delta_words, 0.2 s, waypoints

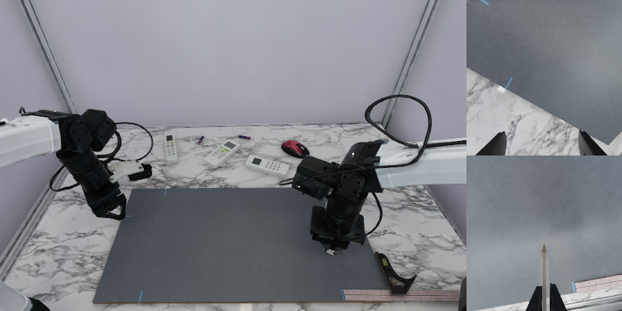R 201 576 363, 0 100 3, 97 1 -26, 7. L -281 535 447, 14 99 9, 54 0 -84, 61. Camera 656, -1 65 76, 100 1 0

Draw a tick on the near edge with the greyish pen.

R right 5 up 7 away 13 tipaway 10 cw 5 tipright 6 close 7 L right 0 open 1
